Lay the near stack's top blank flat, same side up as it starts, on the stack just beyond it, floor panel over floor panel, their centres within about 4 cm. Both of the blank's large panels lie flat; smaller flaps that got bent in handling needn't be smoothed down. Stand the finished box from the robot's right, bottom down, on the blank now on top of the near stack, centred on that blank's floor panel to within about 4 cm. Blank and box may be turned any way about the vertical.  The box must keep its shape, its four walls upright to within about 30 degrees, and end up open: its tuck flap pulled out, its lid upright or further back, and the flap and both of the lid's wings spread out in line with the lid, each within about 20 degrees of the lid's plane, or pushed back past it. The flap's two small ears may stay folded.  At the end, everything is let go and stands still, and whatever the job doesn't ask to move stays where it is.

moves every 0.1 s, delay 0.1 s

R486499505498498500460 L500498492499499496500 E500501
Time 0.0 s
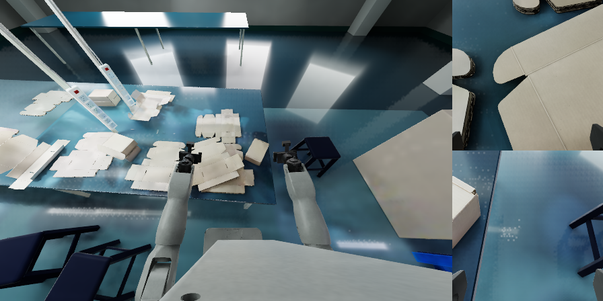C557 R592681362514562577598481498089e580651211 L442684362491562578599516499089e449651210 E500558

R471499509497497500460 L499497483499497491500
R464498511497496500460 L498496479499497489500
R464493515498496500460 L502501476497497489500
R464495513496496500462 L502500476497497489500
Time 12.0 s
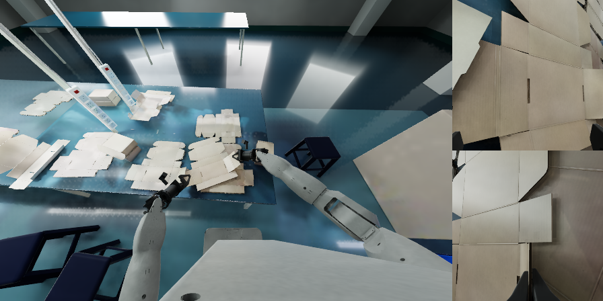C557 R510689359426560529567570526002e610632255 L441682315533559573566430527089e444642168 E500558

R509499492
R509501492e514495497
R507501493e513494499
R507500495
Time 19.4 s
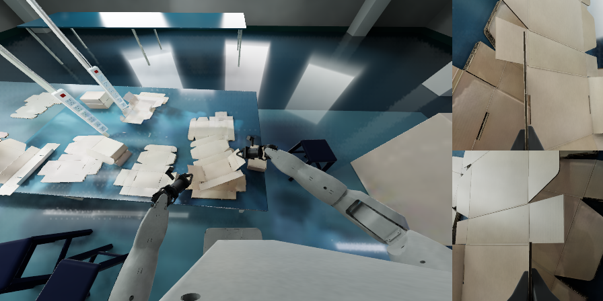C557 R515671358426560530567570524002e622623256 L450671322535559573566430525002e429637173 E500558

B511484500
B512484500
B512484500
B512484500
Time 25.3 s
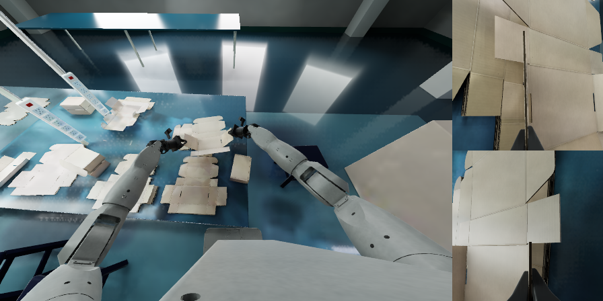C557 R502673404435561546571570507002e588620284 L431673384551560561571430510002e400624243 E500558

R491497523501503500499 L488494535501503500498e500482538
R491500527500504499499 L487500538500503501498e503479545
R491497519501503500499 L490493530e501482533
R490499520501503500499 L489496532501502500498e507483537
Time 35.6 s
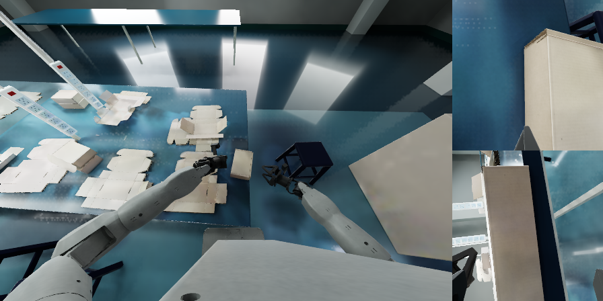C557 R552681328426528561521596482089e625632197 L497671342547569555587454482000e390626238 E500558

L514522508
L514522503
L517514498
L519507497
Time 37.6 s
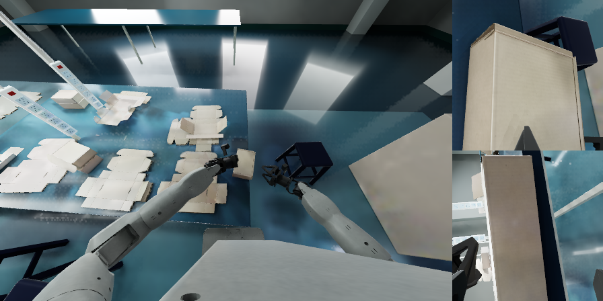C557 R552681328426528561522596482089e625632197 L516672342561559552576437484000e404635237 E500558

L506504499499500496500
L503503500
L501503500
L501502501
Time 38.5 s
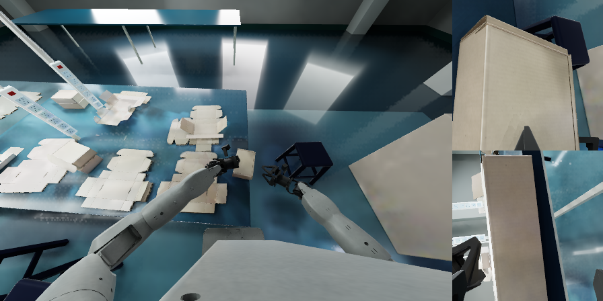C557 R552681328426528561522596482089e625632197 L517673342563558552574434484000e405636237 E500558

L500502499
L500502500
R489501510 L501503501
R479502521500501500500 L502503501
R480500519 L502503501
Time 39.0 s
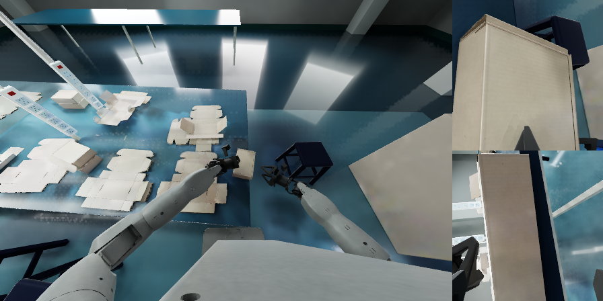C557 R548683329426529560522596481089e623633199 L517673342563558552573434485000e405636237 E500558

R481496524502502501500 L503502500
R480500527 L503503501
R486503520 L502503501
R481497513 L501505501
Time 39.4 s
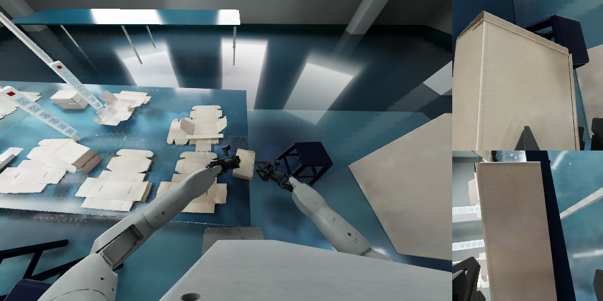C557 R542682337426529561522596481089e617638204 L518674342563558552573434485000e406636237 E500558

R478498508 L500507501
R483498506e485509502 L500508500
R486496503e487508500 L500507500
R493492502 L501505500
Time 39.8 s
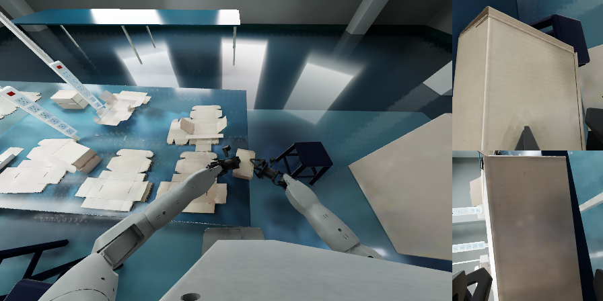C557 R535681340427528562522596482089e612640207 L518676342563558552573433485000e406636237 E500558

R498489501 L501504500
R502490502 L500503499
R501491501 L500504499
R501493500 L500504499
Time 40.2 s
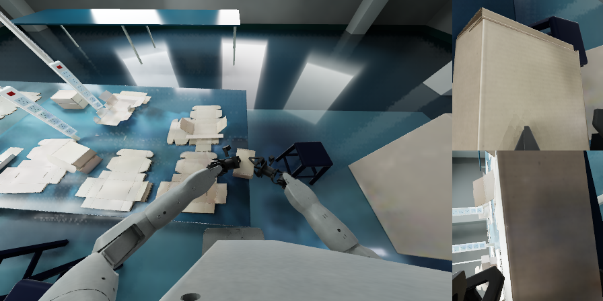C557 R533678341427529562523596482090e610641207 L519675343564557552572433485000e406636237 E500558

R502494499 L500504499
R504494499 L499504499
R506493498 L499504499
R509491498 L499504499
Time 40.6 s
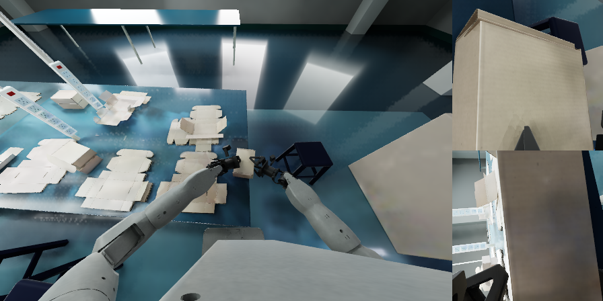C557 R535676341427529562523596482090e612640206 L519675343564556552572433484000e407636237 E500558

R511489498 L499503499
R513486497 L499503499
R514484497 L499503499
R514481497 L498503499
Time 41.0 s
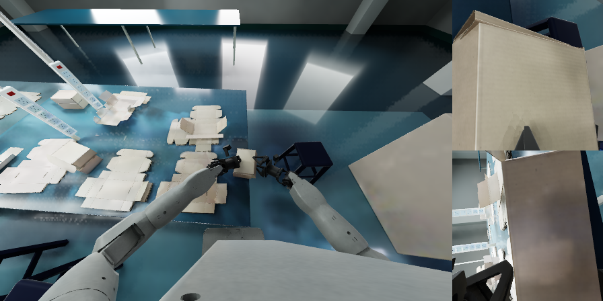C557 R540672339427529562523596481090e616638204 L519674343564556552572433484000e407636237 E500558

R513479497 L498504499
R509477497 L499503499
R505477497 L499503499
R503480498e503500495 L499502499
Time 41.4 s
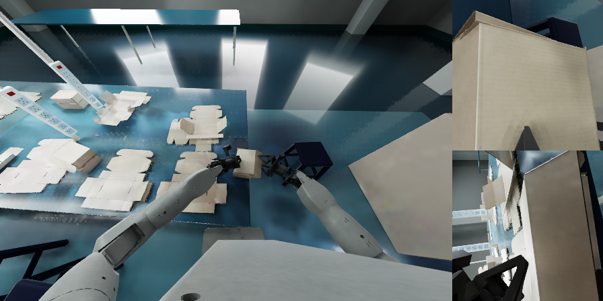C557 R546665338428530562523595481090e620636202 L519674343564557552572433484000e407636237 E500558

R501489498e498502495 L500502499
R499492499
R498495498
R498492499
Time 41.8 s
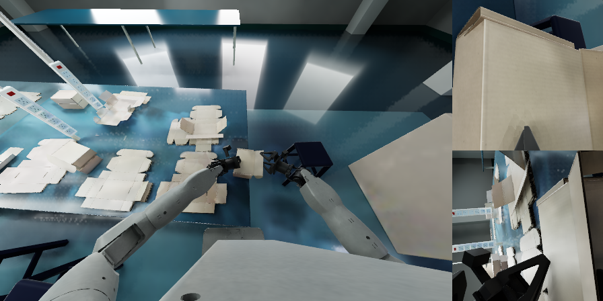C557 R546660338427529562522596482090e621635202 L519675343563557552573433485000e407636237 E500558

R499492500
R500492501
R501492501e496504497
R500491501e495505497 L500499501
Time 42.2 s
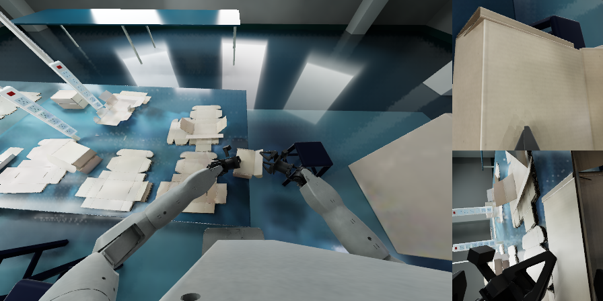C557 R546657338427529562523596482090e620635202 L519675343563557552573433485000e407636237 E500558

R499494500
R497498499
R498499499
R498499499
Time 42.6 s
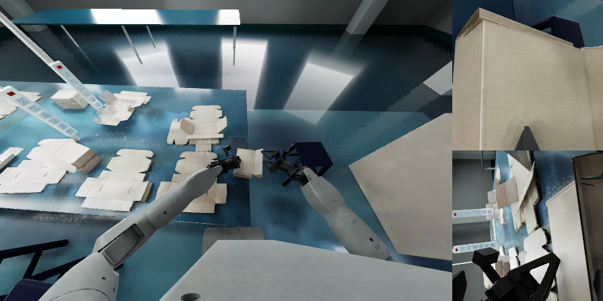C557 R546655339427529562523596482090e620636201 L519675343563557552573433485000e407636237 E500558

R498499500
R498499499
R498499499
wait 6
R493494498499501500500
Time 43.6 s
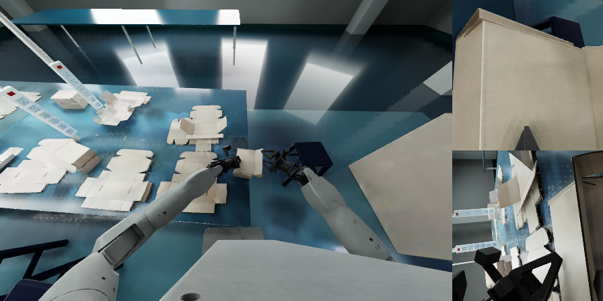C557 R546655339427528562522596482090e620636201 L519675343563557552573433484000e406636237 E500558

R486487497499501499500
R481482499498500498500 L500500500
R479483502497499497500 L500501499
R479480505496499496500e484511514 L499500499
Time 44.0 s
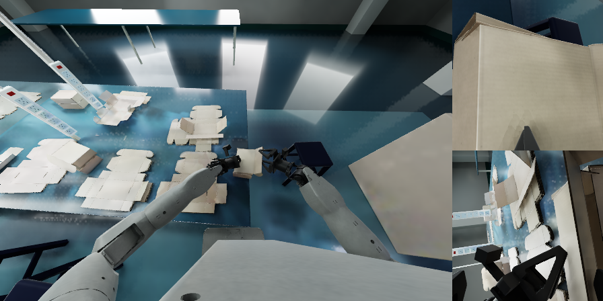C557 R541652337429535561526594476090e618637202 L518673343564557552573433484000e406636237 E500558

R481473508497500496500e481513516 L498499499
R486479506
R488484505499500499500 L500502498
R490490505498500497500 L500503497
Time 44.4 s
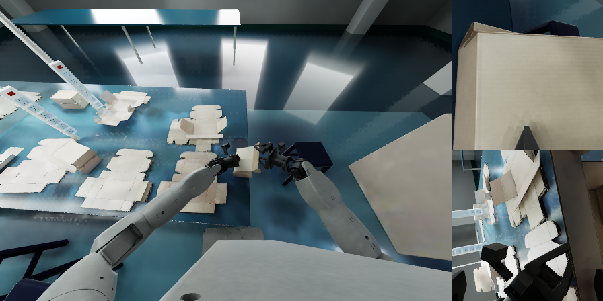C557 R536645339431541560530591472090e613640207 L517672344563556553573434484000e405636238 E500558

R488488505498499497500e483510512 L500503496
R490488505e481511509 L500503496
R490491504499501500491 L500503496
R492495504499501498491 L501504496
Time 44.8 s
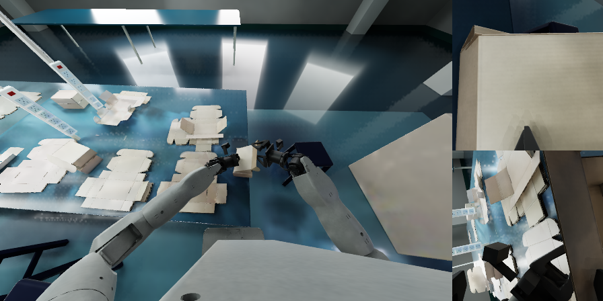C557 R532641340432545558534589470086e609642210 L517671344563556554573434484000e405635238 E500558

R492495504499500498495 L501505496
R493495504499500498500 L501505495
R493496503498500498500 L501505495
R494497503 L501505495
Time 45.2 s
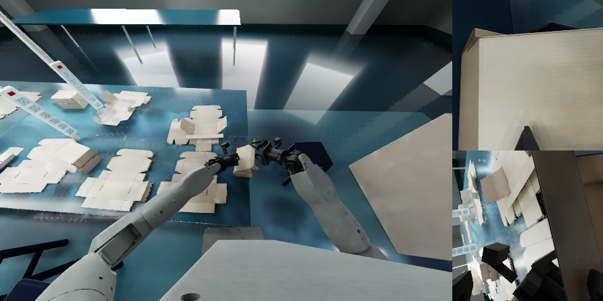C557 R529640341434550557537587468081e608642213 L516670345563556554573434484000e405635238 E500558

R496498503 L501505495
R498499502 L502506495
L502506495
L502506495
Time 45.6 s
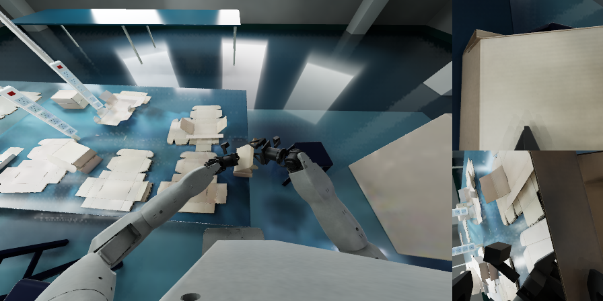C557 R528639341434550556537587468081e608642215 L516670345563556554573434484000e405635238 E500558

L502505495
L502506495
L502506495
L503506495
L503506495
R500502501 L502506495
L503506495
R501502500 L503506495
R501502500 L502506495
R501502500 L502506495
R514508497498499497490 L502506495
R528513494496498495490 L503506495
R526512495496498495495 L502506495
R530514496496499493500 L497494499501499504530
R532517492495498493500 L491479504504498508530
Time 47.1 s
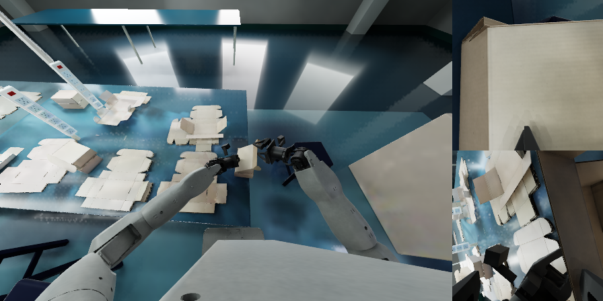C557 R536639340434554553542584466070e614639215 L516672342561560552576436486007e404635238 E500558

R526515494496498494500e526487497 L495476505504499505522
R527522496498500495473e523488492 L493475508505499504505
R527529495499500497473 L490475509505498506500
R526530495499501498487 L491474508505499506500
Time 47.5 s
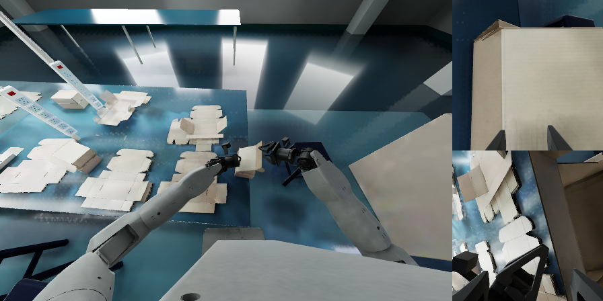C557 R544644339434556551544583466041e620635212 L514666341555564554581444485029e403634239 E500558

R520539494498501497500 L501469507506499506540
R514540496 L508465506506498507540
R512535497 L512467505505499505525e514506510
R505537497e485511491 L517465504505500505506e519508512
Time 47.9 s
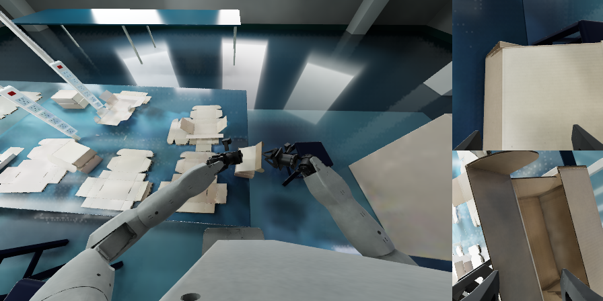C557 R549656338436557551545582464043e620636208 L514657342546568557587454484068e405634242 E500558

R498539499e478514493 L516463504506499506500
R494535499 L514468503506499505500
R493528498 L513466505506499504500
R496521500 L510470505505499505500
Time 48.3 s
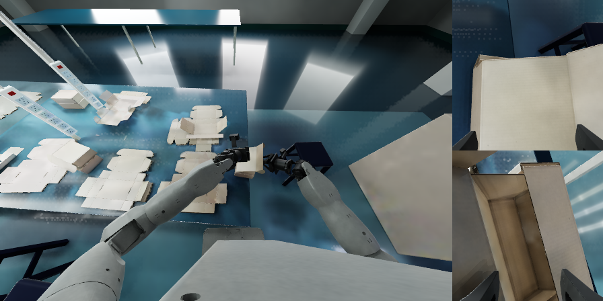C557 R546667337435558550545582464043e615639206 L518649341539569561591463483068e411636245 E500558

R498518501 L511472504504499504500
R498515501 L511474504504499502500e580535452
R499508499 L509484499e570531453
R501504501 L513494494500499502521e572529455
